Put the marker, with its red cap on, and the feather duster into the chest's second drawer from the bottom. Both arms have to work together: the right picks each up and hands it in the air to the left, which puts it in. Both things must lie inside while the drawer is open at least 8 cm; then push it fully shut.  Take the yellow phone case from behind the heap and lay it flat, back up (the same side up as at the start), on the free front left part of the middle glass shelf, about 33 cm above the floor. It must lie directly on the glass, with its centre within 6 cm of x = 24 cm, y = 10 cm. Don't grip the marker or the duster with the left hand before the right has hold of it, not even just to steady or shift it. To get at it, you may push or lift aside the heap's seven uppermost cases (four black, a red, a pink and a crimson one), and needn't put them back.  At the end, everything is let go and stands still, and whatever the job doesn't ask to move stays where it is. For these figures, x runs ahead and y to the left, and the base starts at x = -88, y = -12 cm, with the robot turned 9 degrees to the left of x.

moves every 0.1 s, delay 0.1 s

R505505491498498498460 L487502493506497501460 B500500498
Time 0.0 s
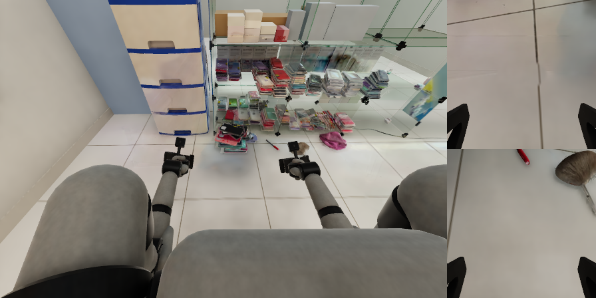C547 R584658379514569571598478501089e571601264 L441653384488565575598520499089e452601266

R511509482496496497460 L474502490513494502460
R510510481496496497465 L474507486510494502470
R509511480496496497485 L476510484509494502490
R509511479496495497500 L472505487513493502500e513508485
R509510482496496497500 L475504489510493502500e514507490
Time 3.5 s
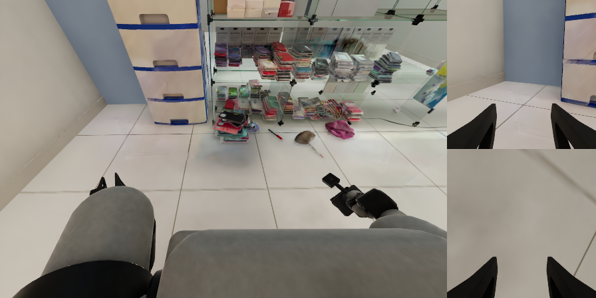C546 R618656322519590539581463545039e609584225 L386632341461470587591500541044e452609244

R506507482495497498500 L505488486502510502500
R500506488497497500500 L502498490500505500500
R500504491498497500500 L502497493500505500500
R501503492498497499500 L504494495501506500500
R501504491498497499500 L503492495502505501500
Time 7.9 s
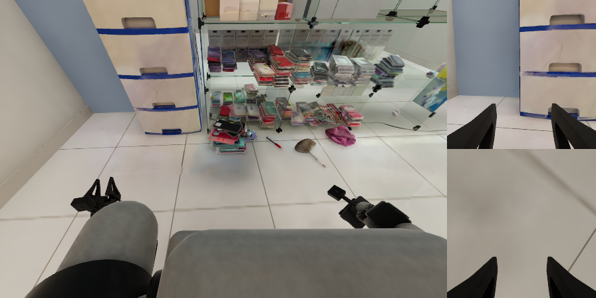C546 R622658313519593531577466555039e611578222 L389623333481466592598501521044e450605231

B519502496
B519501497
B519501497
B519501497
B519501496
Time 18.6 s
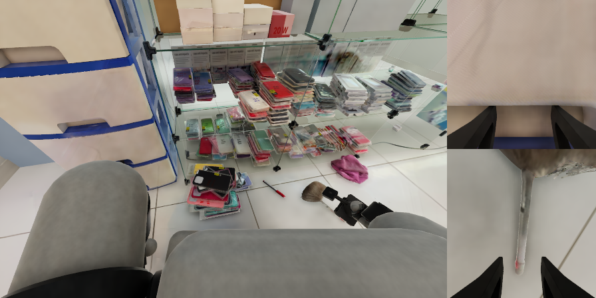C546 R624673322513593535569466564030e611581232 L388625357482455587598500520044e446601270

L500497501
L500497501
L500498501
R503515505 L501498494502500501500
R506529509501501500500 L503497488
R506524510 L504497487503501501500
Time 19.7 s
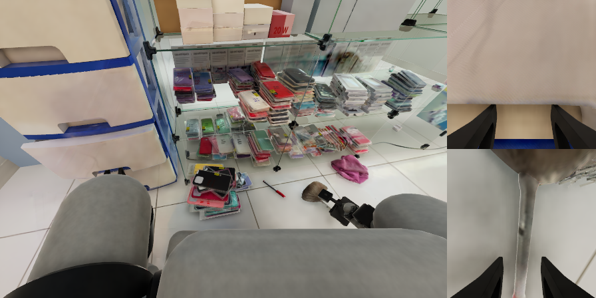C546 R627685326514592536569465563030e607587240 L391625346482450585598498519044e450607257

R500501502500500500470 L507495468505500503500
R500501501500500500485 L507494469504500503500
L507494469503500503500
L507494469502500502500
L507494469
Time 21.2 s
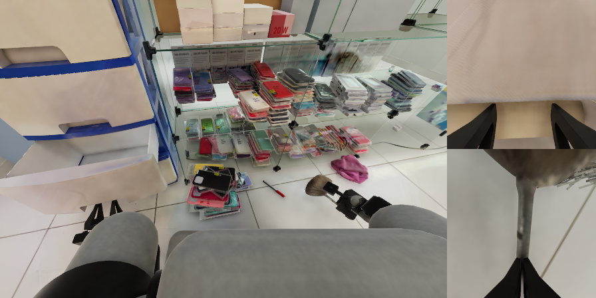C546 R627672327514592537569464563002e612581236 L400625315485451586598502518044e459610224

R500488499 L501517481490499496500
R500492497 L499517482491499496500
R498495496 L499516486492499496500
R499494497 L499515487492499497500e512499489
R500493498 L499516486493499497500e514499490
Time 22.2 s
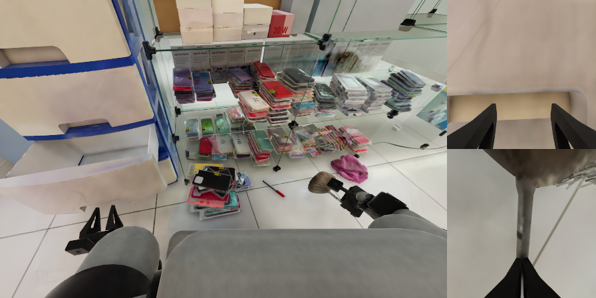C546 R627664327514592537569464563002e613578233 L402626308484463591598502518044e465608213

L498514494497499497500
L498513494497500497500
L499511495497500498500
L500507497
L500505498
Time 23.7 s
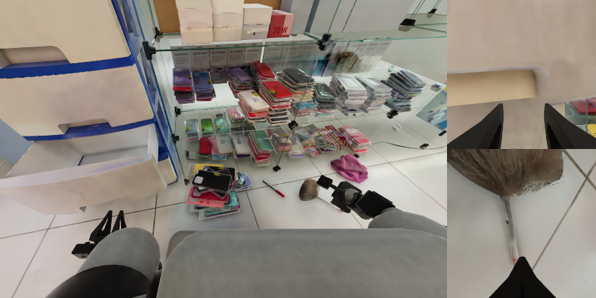C546 R617660333517587546561454565000e613579235 L410631307502466594600505499033e464607212

R480486522509495495500 L517503500501511502500
R477485523510495493500 L522503501501514503500
R477486522509495495500 L520503501501512503500e498502505
R478484523509494495500 L520504501501512503500e500503506
R477483525510493493500 L522503502501514503500
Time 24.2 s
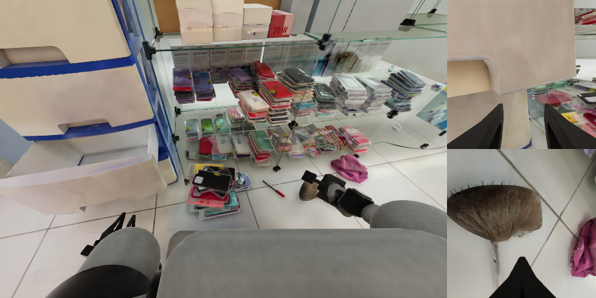C546 R605655342519578559549440563000e612581239 L420634305524467591597509477033e462607212

R479487519508494495500 L516502502501511502500
R480485519508494495500 L520502503501513502500
R476482522510492492500 L526503503500516503500
R480488516507494495500 L519502504500511503500
R482487515507494495500 L520501505500511503500
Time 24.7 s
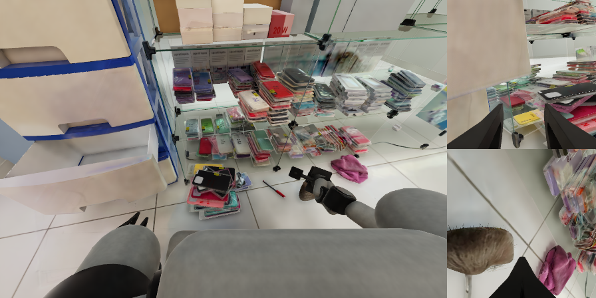C546 R593649351518568571534428560000e610582244 L431636305546469583589513456033e458606214

R477483518509491492500 L529503506498515504500
R472484516508489492500e499497516 L535501508497517505500e480494498
R475484515508490491500e500495516 L535499510497516505500e477492497
R478481514508489490500 L535499511496514506500
R479482511507489491500 L534499511495513507500
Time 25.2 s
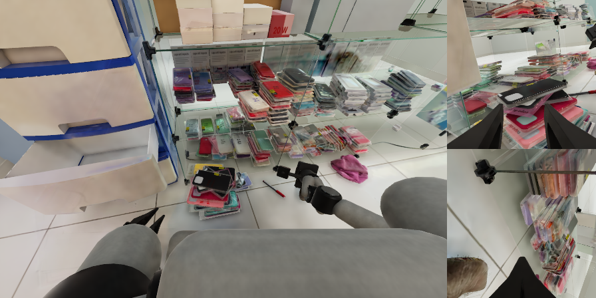C546 R582643357514559580517419556000e609582249 L444637308566475571575516435033e452604214

R486490507504493494500 L521499508496508503500
R486492504503492494500 L521498509496506503500
R483491503504490492500 L528498512494508505500
R485492502503491494500 L525496510496507504500
R487492502502492495500 L522496511495506504500
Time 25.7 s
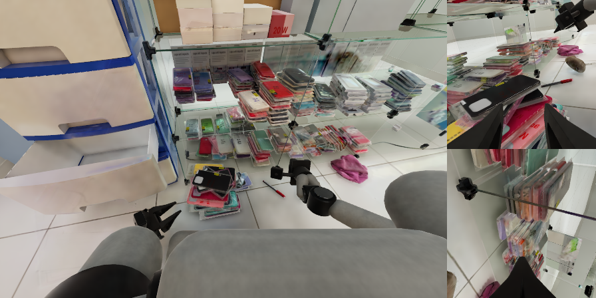C546 R573636359508550586496414550000e610580252 L460636313581489558559517421033e448602213

R484490502503490493500 L529497514493507506500
R484492501503491494500 L527494513495506505500
R485492501503492494500 L525495514494505505500
R484491501503490493500e503489510 L529496516492505506500
R484492501502491493500e503488511 L529492515495506506500
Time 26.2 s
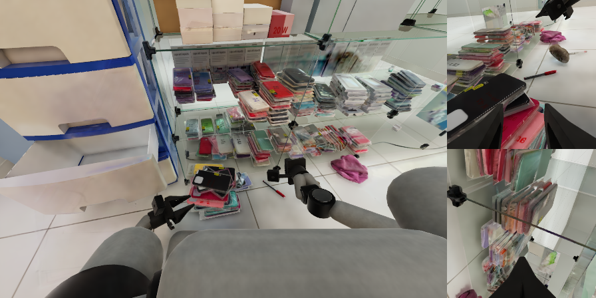C546 R566633359501546589481413546000e611577254 L473636318587505549549510413033e444601213

R487489504503491493500 L527492517495505506500
R487489504504491493500 L529492520493504507500
R486492501503491493500 L530489520493504507500
R485494499502491493500 L528489521493504508500e480497523
R485493500502491493500 L529490521493504508500e478496529
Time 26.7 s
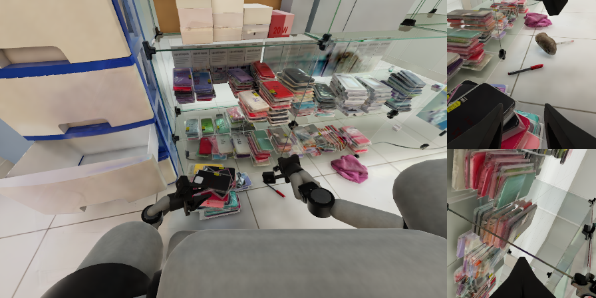C546 R559628360493542590465414537000e612573257 L488633326589522539540502408033e439600219

R485492501503491493500 L530489521494504509500
R484492500503491493500 L529489522494504509500
R484493500502491492500 L529488523493504508500
R485493500502491493500e501490509 L528487524493504508500
R491495501502494496500e501491508 L529486525494504509500
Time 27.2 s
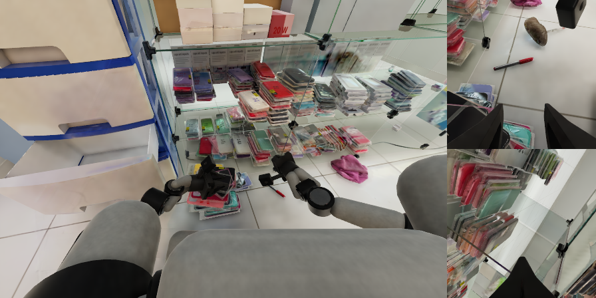C546 R551624360485540590450418528000e612570259 L503630334588540526532490406033e432599236

R498498502502497498500 L529485526495503508500
L528485526495503508500e501491555
R498501499 L515491518498501505500e498491536
R498501499 L516489519498501505500
R498501499 L524492519494502507500
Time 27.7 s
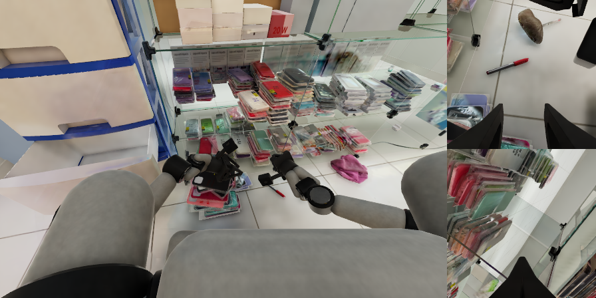C546 R551623360483540590448419526000e613568261 L516626343583553515528483405033e432596259

R498500500 L530487521494504507500
L518485520499503504500
L515490514498502504500
L515497508495502505500
L518494507496503503500
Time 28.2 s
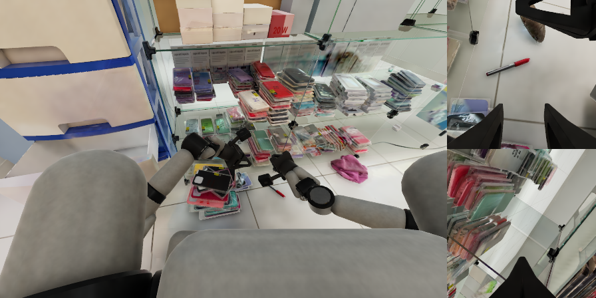C546 R550623360482539590447419525000e613568261 L525624350578563507527476407033e439592275

L514490511499502502500
Re500496504 L511495507499502502500
Re500496505 L509497504499502502500
R502499502 L508497504499502502500
R502499502 L508497504499501502500
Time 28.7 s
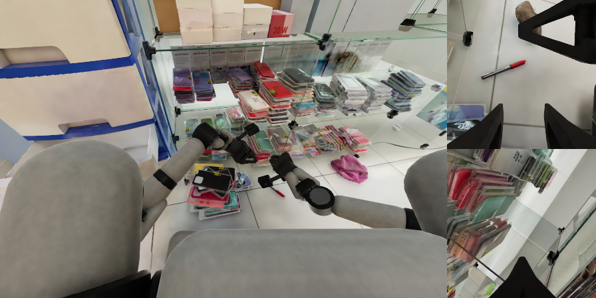C546 R550624360481540590446419525000e613567262 L530622353575566502526473407033e444590283

L508497503498501502500
L508497503
L506497502
L503499500
hold
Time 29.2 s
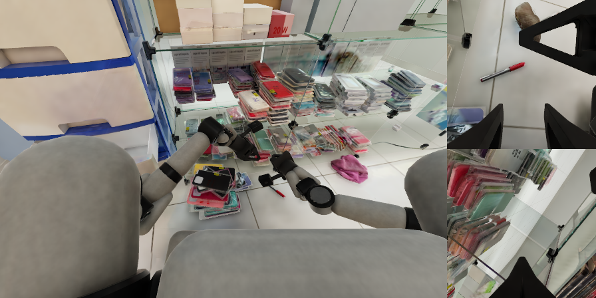C546 R550623360482539590446419524000e613567262 L533621355574567500526471408033e446588287

hold
hold
hold
hold
hold
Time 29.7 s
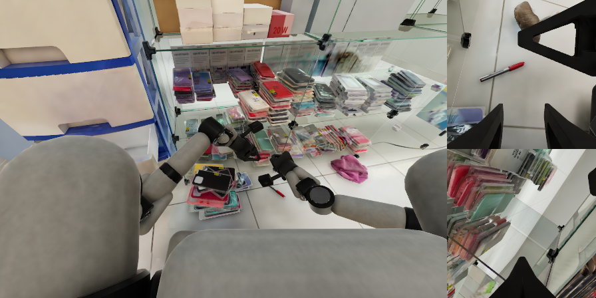C546 R550624360482539590446419525000e613567262 L533621355574567500525472408033e446588287

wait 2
R513508497496504502530
R526516494492509505530
R527516495493509505522
R525516494493508505505
R528518493492509506500
R527516493493508505500
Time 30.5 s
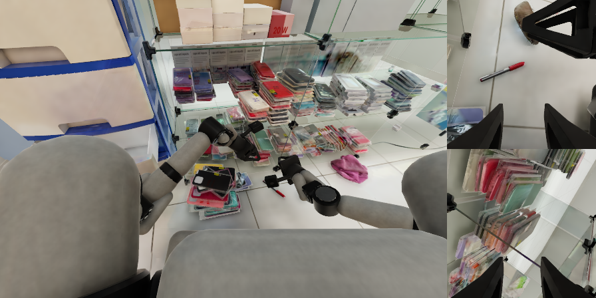C546 R561631358490549587458419541030e614565260 L533621355574567500525472408033e446588287

R526517493493508505500
R529519493491509506500
R525516494493508505500
R526517492493508504500
R528521490491509506500
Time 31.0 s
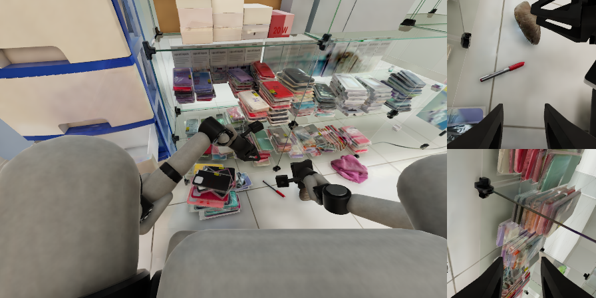C546 R574637356497558582473421555030e616563259 L533621355574567500525472408033e446588287

R527518491493507505500
R526516491493507505500
R527519489492509506500
R526516491493508504500
R525516489493508505500
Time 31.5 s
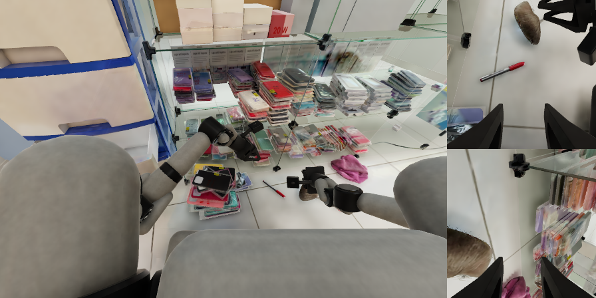C546 R587646351503569573491428568030e618560258 L533621355574567500525472408033e446588287

R526517487492509507500
R527516488493508505500
R526516488494508505500
R526517487493509506500
R525516487493508505500
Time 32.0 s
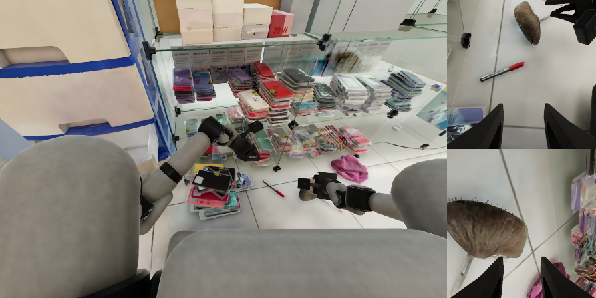C546 R601655345506578562512438577030e619558257 L533621355574567500525472408033e446588287

R525515486493508505500
R526517484493509506500
R525516484493508505500
R524516484493508506500
R523516485493509507500
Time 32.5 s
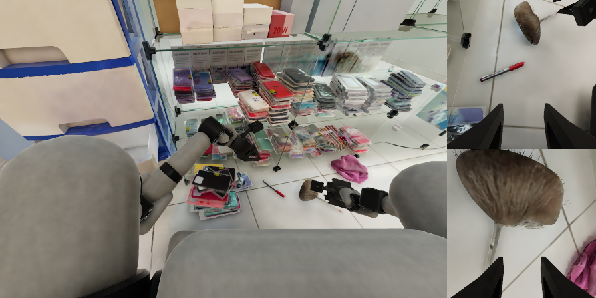C546 R613662339508585553529447580030e619557256 L533621355574567500525472408033e446588287

R525515485493508505500
R513509490496504503500
R509507493497503503500
R510508493497504504500
R513508492496504503500
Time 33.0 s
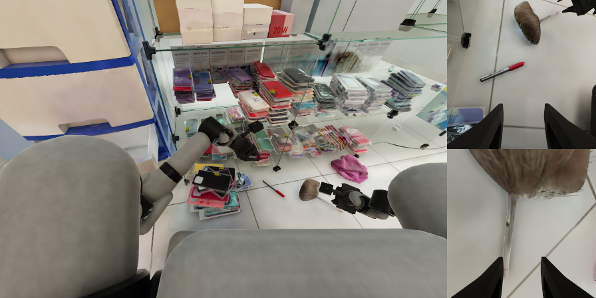C546 R623667333506590544543458580030e619557256 L533621355574567500525472408033e446588287

R508508493497503502500
R505506495498502502500
R503505496498502503500
R504505496498502503500
R504505496498502502500
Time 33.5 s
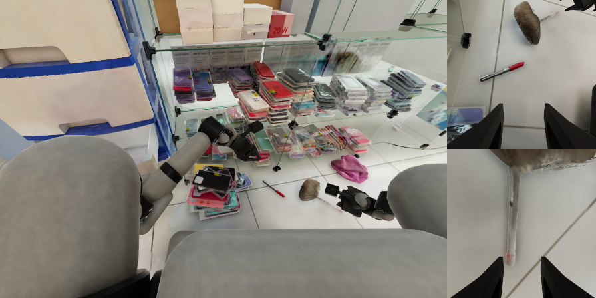C546 R628670330506591540549462579030e619558256 L533621355574567500525472408033e446588287

R504505496498502502500
R502505497
R500503498
R497502499
R497502499
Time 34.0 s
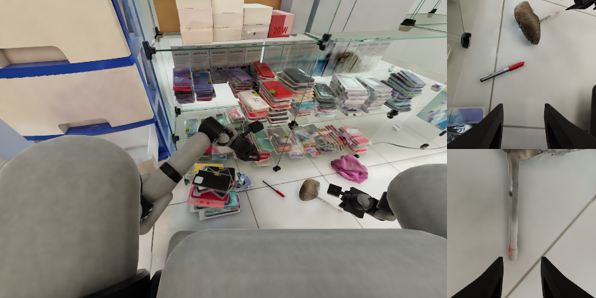C546 R630671329506592538551464578030e619558256 L533621355574567500525472408033e446588287

R498501499
R497501499
R499501499
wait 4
R498503502
R498506503
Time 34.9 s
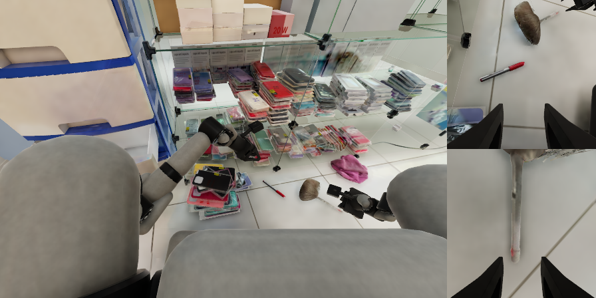C546 R629671329505592538552465578030e619558256 L533621355574567500525472408033e446588287

R497508503
R499509501499499500500
R498508502
R499507502
R498507503500499500500
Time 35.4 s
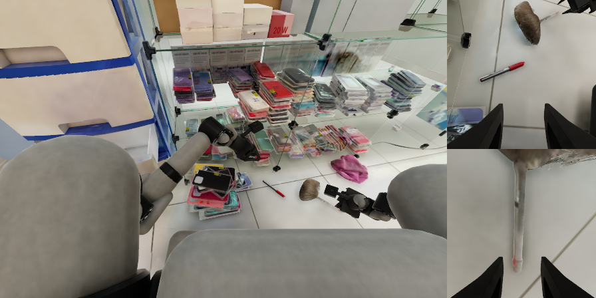C546 R628674330504593538551466579030e618562256 L533621355574567500525472408033e446588287

R499508502
R499508503
R497507502501499500500
R497507502
R500508502
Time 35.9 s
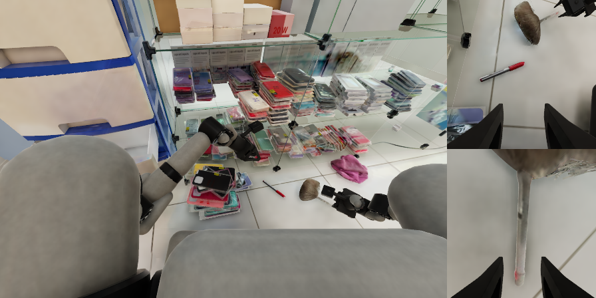C546 R627678331503592538551466579030e617566256 L533621355574567500525472408033e446588287

R500508503
R498507503500499500500
R498507503
R500507504
R500507504
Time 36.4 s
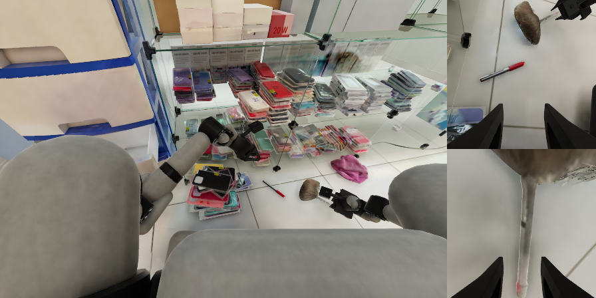C546 R626681332503592538550466579030e615570256 L533621355574567500525472408033e446588287

R499506504
R500506505
R501505504
R501503504
R500502505
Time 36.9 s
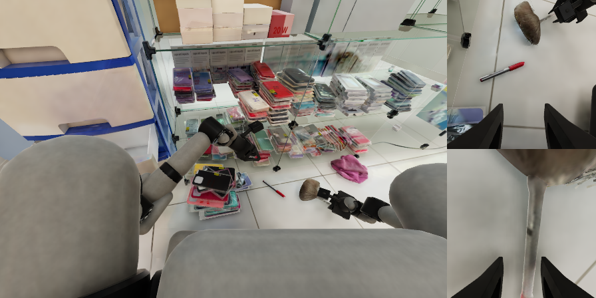C546 R626685333503593538550466580030e613574257 L533621355574567500525472408033e446588287

R501502505
R501502505
R501501506
R502501505
R501501506
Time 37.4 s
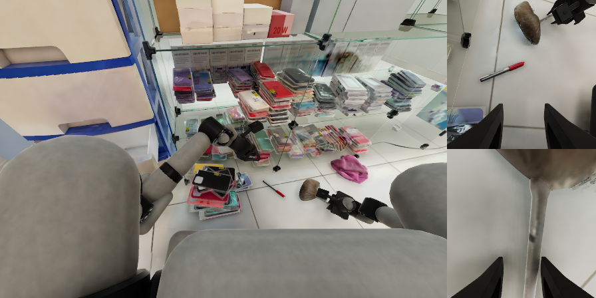C546 R626687333502593538550466580030e612576257 L533621355574567500525472408033e446588287

R501502505
R501502505
R500500500500500500500 B500500500
R500500500
R500497499
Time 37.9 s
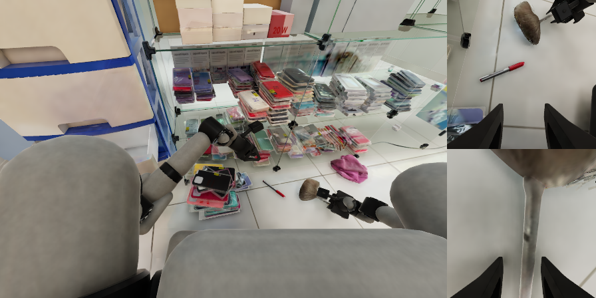C546 R627686334502593538551466580030e612576258 L533621355574567500525472408033e446588287

R500497499
R501498500e501498499
hold
R501501498
R502501500500500498470
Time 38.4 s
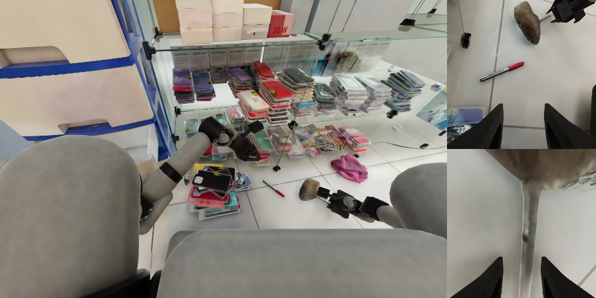C546 R626685334501593538551467579030e612575258 L533621355574567500525472408033e446588287

R504500502500500498470
R503499503500500499485
R501500502
R501500502
R502499502
R501488502
R501477502
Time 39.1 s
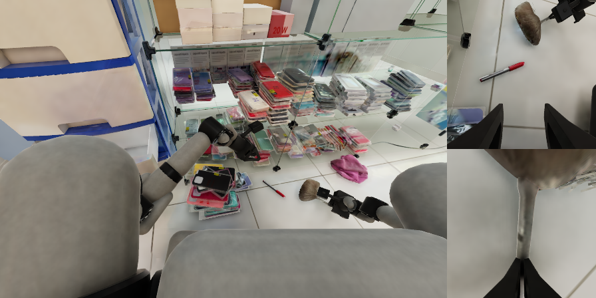C546 R626685334502593537551467579003e613574257 L533621355574567500525472408033e446588287

R502465503
R505460502
R505457502
R505457501
R504474501
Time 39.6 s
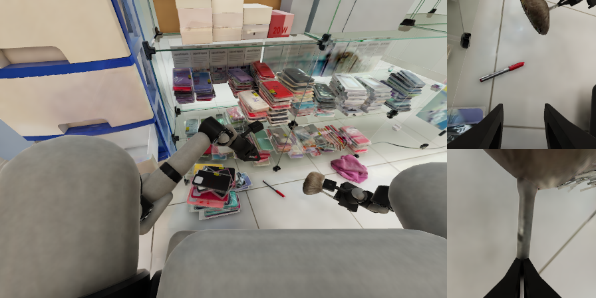C546 R626670334501593537551467580003e618561257 L533621355574567500525472408033e446588287

R505490501
hold
hold
hold
R500502499
hold
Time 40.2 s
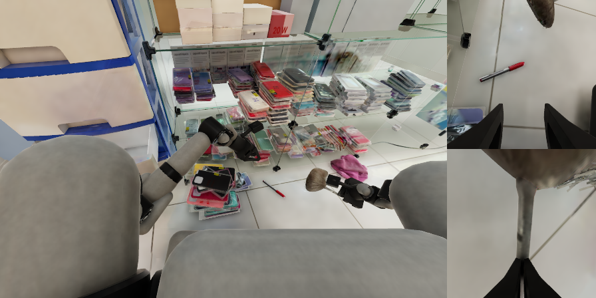C546 R627663335502593538550466580003e620554257 L533621355574567500525472408033e446588287

hold
R489495507504498498498 L500500501499501501500
R477490515508495496498
R467487521510493496498 L501498500
R481490515507496498498
R482490515507496498498 L500500499499500501500
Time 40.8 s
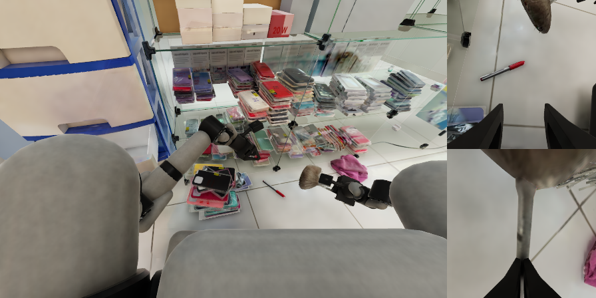C546 R620660339505589545545458579003e620554257 L533621355573568499525471408033e446587288

R477488518509495496498 L500500499499500502500
R469484523511494496498
R478490515507496498498
R481490514506496497498 L500499501499501501500
R476487518508494495498
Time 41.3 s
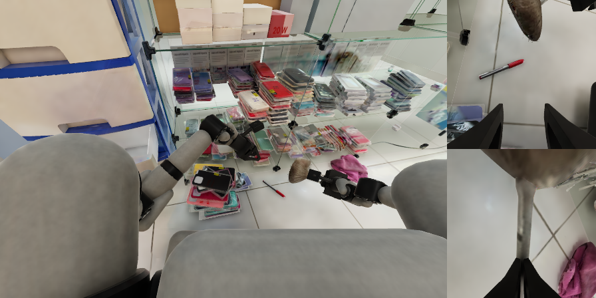C546 R609655346506582557537445575003e619557257 L533620355572569498525471408033e447587288

R468483523511493496498 L500499501499501502500
R466483521511493496498 L499501499
R468484518510493495498 L499499500
R471485517509493496498 L500499500499500501500
R470483516509492496498 L500499500498500502500
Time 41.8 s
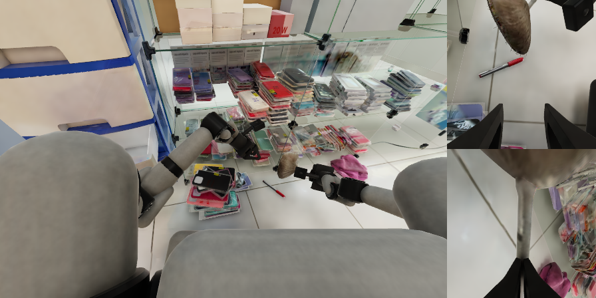C546 R595649354506571570523431569002e617562258 L533620355571570497525471408033e447585290

R469482515510491494498 L500498500
R472484512508492495498
R473484510508492495498 L500499500499501501500
R470481510509490493498 L500499500498501502500
R475485508506492495498
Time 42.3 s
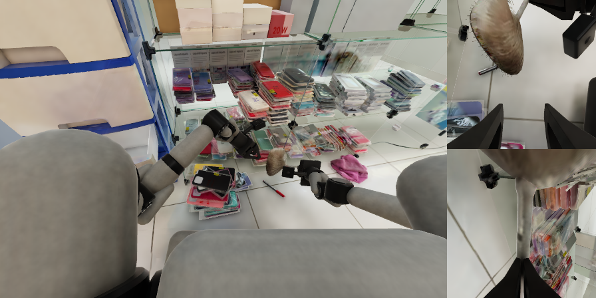C546 R582642359502561580505420560002e615565260 L533619355570572496526470408033e447584291

R474484505506491495498 L500499500
R472481504507488491498e498503501 L499500500499501502500
R477487502504491494498 L499500500
R478488501504492494498 L499498501
R473487498505489491498 L500498500499500502500
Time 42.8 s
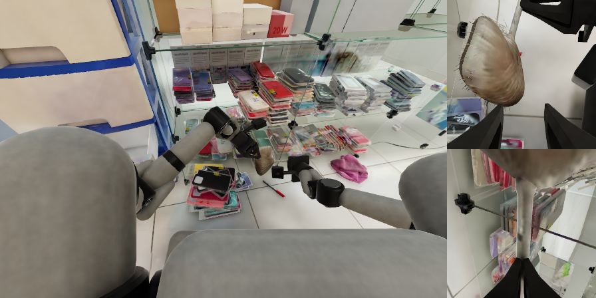C546 R569634361495552585486415551002e614566261 L533619355568573494525469408033e448582293

R478488500504491494498
R481484503505492495498 L501498501
R480485502505491493498 L500500500499501501500
R478487499504491494498 L499500500
R486490502503495497498
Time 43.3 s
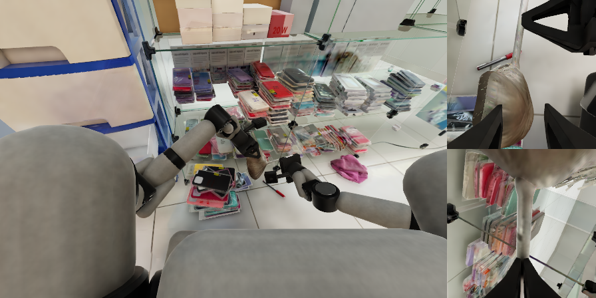C546 R559629360487548587468415542002e614566262 L533618355567574493526468409033e448581294

R488491502502496497498 L500499500499500501500
R487493501502495496498
R487492501502495497498
R490492502502496498498
R490493501502496498498 L500501500499500501500
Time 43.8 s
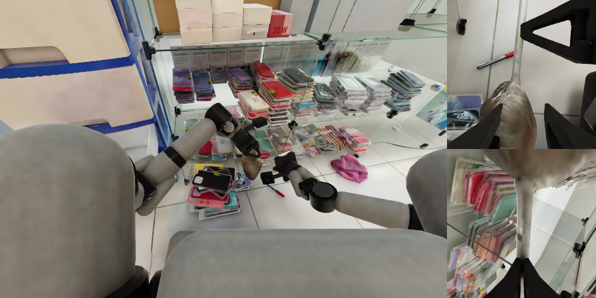C546 R554626360484546588461416537002e613565263 L533618355566575493526468409033e448580294

R490495500502496498498e499495506 L500500500
R490495500502496498498e499495506
R492493503502497497498
R496493505502498498498
R497497502
